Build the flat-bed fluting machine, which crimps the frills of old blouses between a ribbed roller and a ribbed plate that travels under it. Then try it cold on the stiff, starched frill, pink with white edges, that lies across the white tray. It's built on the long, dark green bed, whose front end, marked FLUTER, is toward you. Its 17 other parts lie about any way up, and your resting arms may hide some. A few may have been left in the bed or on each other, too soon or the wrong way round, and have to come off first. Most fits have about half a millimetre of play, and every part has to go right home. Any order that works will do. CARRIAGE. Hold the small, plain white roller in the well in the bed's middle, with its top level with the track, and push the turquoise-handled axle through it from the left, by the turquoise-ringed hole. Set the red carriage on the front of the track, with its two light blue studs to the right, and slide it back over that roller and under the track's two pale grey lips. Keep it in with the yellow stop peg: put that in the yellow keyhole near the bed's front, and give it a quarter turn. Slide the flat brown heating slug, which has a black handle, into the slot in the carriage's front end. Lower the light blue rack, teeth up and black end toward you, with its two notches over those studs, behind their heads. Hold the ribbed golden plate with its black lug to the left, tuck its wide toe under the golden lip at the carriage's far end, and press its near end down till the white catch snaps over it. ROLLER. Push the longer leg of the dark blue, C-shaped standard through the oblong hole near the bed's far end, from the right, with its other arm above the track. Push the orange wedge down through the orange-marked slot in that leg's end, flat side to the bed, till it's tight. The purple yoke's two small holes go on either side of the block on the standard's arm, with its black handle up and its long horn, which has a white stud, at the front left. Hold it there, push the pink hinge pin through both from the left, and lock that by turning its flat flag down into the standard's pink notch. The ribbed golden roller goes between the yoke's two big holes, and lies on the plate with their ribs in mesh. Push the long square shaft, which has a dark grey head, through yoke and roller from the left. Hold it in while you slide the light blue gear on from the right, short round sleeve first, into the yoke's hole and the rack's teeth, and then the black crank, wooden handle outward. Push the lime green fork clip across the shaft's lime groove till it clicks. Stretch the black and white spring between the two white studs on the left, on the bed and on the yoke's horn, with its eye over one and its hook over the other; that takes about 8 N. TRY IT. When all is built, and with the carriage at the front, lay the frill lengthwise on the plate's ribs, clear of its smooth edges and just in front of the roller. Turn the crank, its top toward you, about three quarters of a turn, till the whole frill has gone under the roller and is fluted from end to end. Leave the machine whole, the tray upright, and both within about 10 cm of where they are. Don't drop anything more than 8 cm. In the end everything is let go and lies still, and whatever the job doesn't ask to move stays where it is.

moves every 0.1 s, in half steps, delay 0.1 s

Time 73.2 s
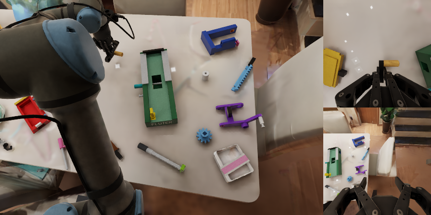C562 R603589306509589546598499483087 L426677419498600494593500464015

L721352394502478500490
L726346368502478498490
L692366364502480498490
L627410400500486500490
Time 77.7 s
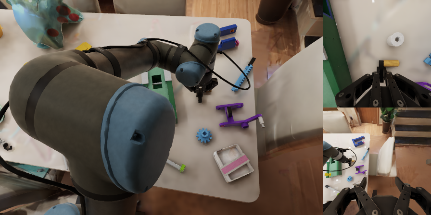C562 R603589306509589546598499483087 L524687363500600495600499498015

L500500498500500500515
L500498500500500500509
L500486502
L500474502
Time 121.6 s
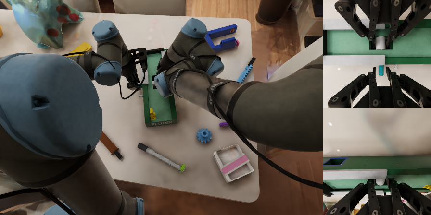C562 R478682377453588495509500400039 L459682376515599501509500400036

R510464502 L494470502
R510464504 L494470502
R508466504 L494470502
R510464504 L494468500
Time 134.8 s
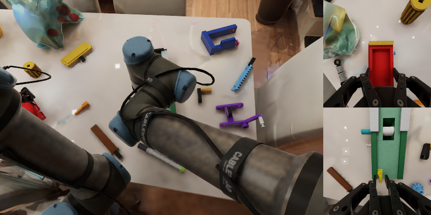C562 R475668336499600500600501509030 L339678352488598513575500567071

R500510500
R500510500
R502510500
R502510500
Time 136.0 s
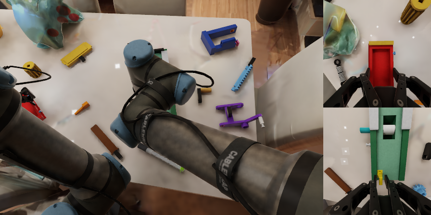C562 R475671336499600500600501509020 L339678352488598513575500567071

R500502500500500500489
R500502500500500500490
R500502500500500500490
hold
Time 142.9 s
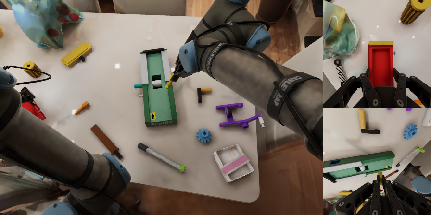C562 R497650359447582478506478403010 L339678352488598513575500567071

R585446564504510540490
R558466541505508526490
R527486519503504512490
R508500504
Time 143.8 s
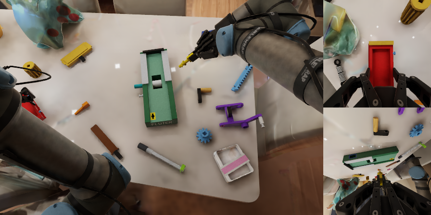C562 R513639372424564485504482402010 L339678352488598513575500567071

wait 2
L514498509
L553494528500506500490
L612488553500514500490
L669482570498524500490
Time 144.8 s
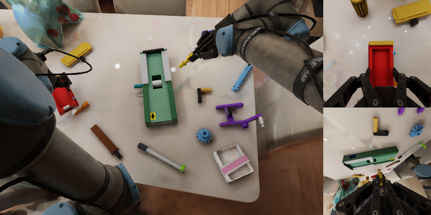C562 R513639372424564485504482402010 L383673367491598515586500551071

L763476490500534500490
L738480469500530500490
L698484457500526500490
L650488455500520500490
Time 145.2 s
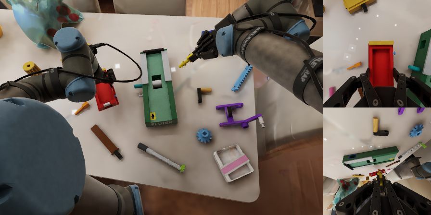C562 R513639372424564485504482402010 L429669365494598517595500532071

L592492468500514500490
L541498484
L510500494
L500502498
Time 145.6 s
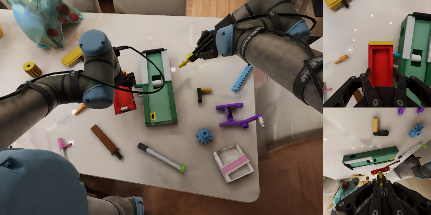C562 R513639372424564485504482402010 L445668360495598518597500524071

hold
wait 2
L522502499500502500490
L576506491500508500490
L645512478502518500490
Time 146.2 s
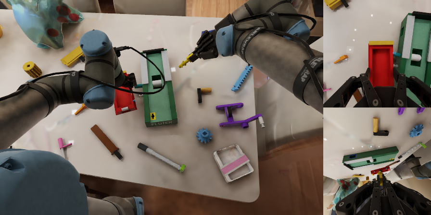C562 R513639372424564485504482402010 L447668360496598517597500523071

L688516462502524500490
L682518454502524500490
L630512460500516500490
L563506479500508500490
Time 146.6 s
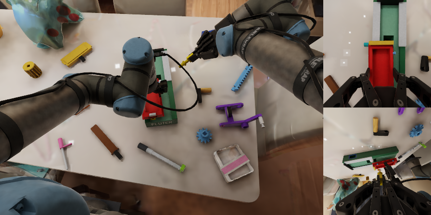C562 R513639372424564485504482402010 L474671354498598519599500512071

L516500495
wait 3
L500508500
L500514500
L500520500
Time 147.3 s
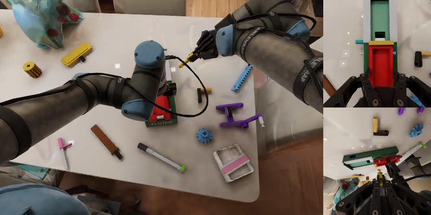C562 R513639372424564485504482402010 L482671352498598519600500508071

L500520500
L500514500
L500512502
L498512502
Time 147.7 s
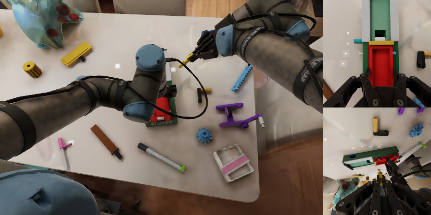C562 R513639372424564485504482402010 L482675352498598519600500508071

L498512502
L500506504
L500502508
L499500512
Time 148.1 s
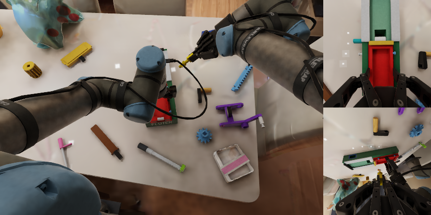C562 R513639372424564485504482402010 L482676353498598519600500508071

L500500510
L500500508
L500500508
L500500508
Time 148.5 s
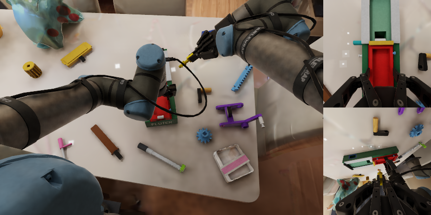C562 R513639372424564485504482402010 L482676354498598519600500508071

L500500508
L500500506
L500500506
L500500504
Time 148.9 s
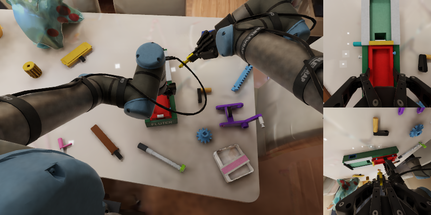C562 R513639372424564485504482402010 L482676355498598519600500508071

L500500504
L500500506
L500500506
L500500506
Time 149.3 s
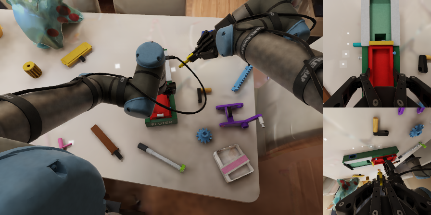C562 R513639372424564485504482402010 L481676356498598519600500508071

L500500506
L500500506
L500500506
L500500504
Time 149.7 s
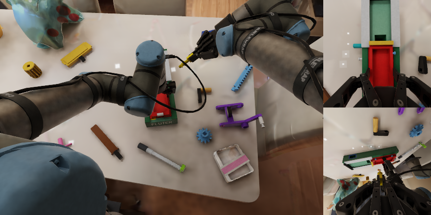C562 R513639372424564485504482402010 L481676357498598519600500508071

hold
hold
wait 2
L500500510
L497500522
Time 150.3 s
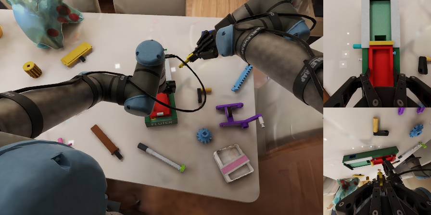C562 R513639372424564485504482402010 L481676358498598519600500508071

L497500530
L497500530
L497500528
L497500528
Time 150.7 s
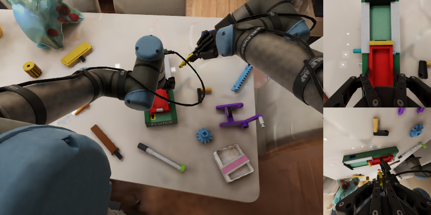C562 R513639372424564485504482402010 L481676362498598519600500508071

L497500528
L497500528
L497500528
L497500528
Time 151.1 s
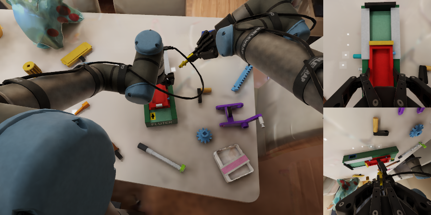C562 R513639372424564485504482402010 L481676367498598519600500508071

L497500530
L497500530
L497500530
L497500528
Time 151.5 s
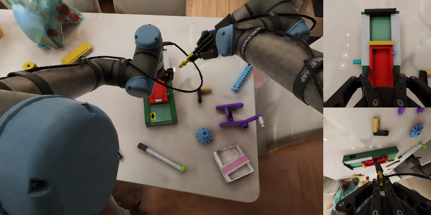C562 R513639372424564485504482402010 L480676373498598519600500508071

L497500528
L497502528
L497502528
L497502528
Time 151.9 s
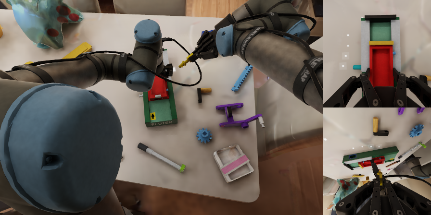C562 R513639372424564485504482402010 L480676378498598519600500508071

L497500528
L497500530
L497500528
L497500528
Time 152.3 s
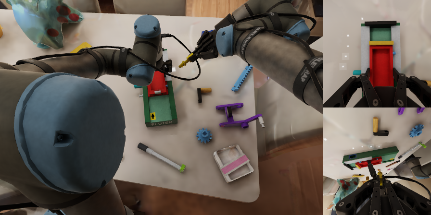C562 R513639372424564485504482402010 L479676382498598519600500508071

L499500518
L499500518
L499500516
L497500518
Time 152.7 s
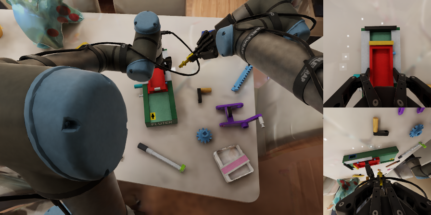C562 R513639372424564485504482402010 L479676387498598519600500508071

L497500516
L499500516
L499500516
L499502514
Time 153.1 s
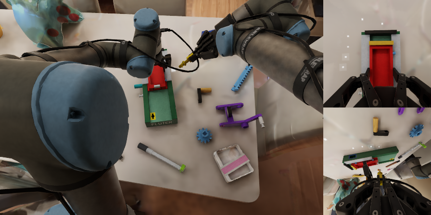C562 R513639372424564485504482402010 L479676390498598519600500508071

L499500512
L500500510
L500500510
L500500510
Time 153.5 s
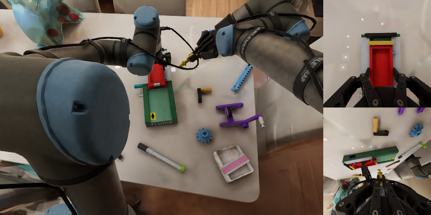C562 R513639372424564485504482402010 L478676392498598519600500508071

L500500510
L500500508
L500500506
L500500504
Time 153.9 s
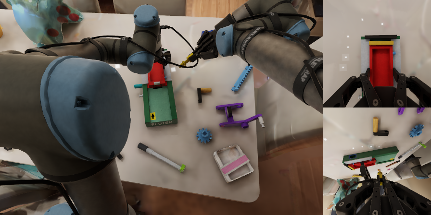C562 R513639372424564485504482402010 L478676394498598519600500508071

L500500504
L500500506
L500500506
L500500506
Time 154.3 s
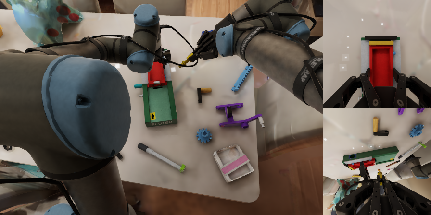C562 R513639372424564485504482402010 L478676394498598519600500508071

L500500506
L500500506
L500500506
L500500506
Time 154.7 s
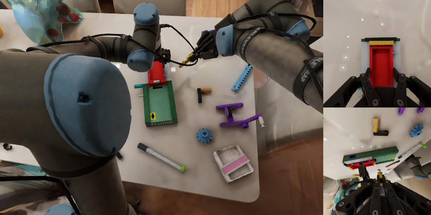C562 R513639372424564485504482402010 L478676395498598519600500508071

L500500506
L500500504
hold
hold
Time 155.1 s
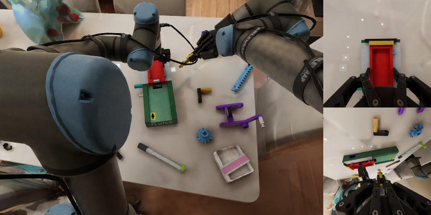C562 R513639372424564485504482402010 L478676396498598519600500508071

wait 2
L500500500500500500515
L500500500500500500515
L500500500500500500515
L500500500500500500512
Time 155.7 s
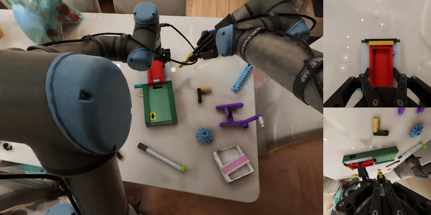C562 R513639372424564485504482402010 L478676396498598519600500508079

L500488498
L500476496
L500468494
L500466494500500500460
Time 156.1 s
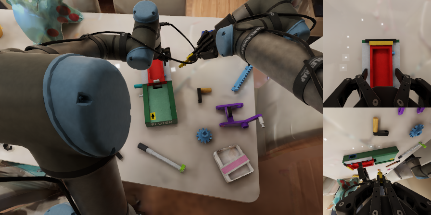C562 R513639372424564485504482402010 L478674396498598518600500508085

L500466494500500500460
L500464494500500500460
L500476496500500500468
L500488498500500500483
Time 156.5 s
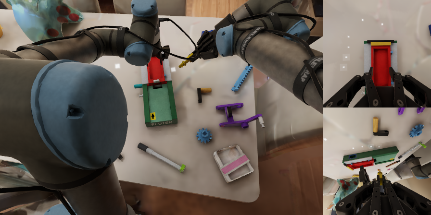C562 R513639372424564485504482402010 L478669395498598518600500508050

L502498498500500500493
hold
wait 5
L488498489498498498500
L456490460496490498500
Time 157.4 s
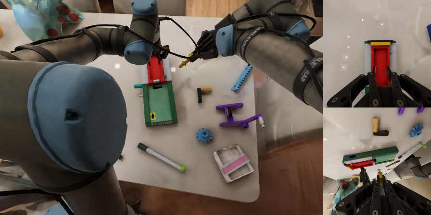C562 R513639372424564485504482402010 L478668394498598518600500508038

L412482416490480498500
L376478368486470497500
L360484326480462495500
L361496290478456493500
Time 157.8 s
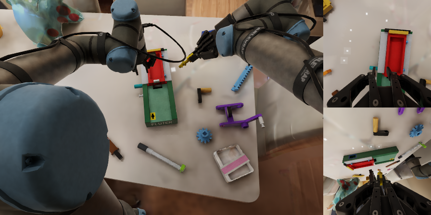C562 R513639372424564485504482402010 L466665382498599513598500518038

L380512266478452491500
L407530256478450491500
L439544263478452491500
L466556284480456491500
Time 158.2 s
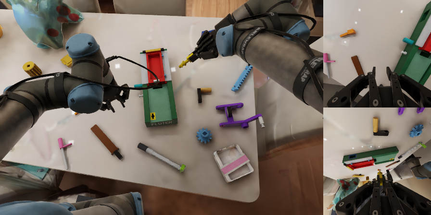C562 R513639372424564485504482402010 L442668336502600497587500549038

L490560319484462491500
L502554364488470491500
L506536416492482496500
L504516464496492498500
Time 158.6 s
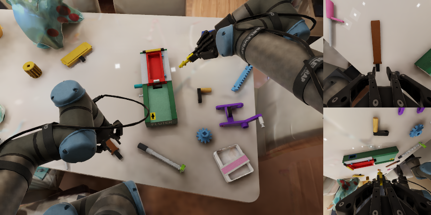C562 R513639372424564485504482402010 L440677305509599489574501567038

L500504492
hold
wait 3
L500512500
L502524498
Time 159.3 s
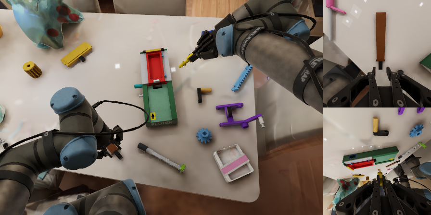C562 R513639372424564485504482402010 L440679302509599488573501569038

L502528496
L504528494
L504526496
L504522496
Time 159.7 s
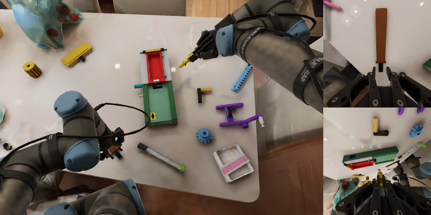C562 R513639372424564485504482402010 L440683302509599488573501569038

L502518498
L502520496
L502522496
L502514498
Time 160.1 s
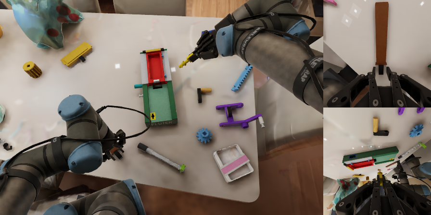C562 R513639372424564485504482402010 L441687301509599488573501569038

L502506500
L502500500500500500462
L500500500500500500462
L500500500500500500463
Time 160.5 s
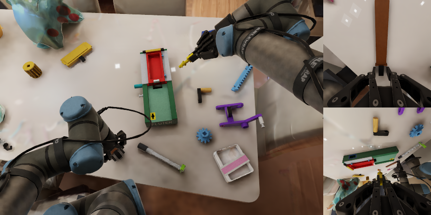C562 R513639372424564485504482402010 L441688301509599488573501569037

L500500500500500500477
L500500500500500500483
L500500500500500500483
L500500500500500500483
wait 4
L500488500
L500476500
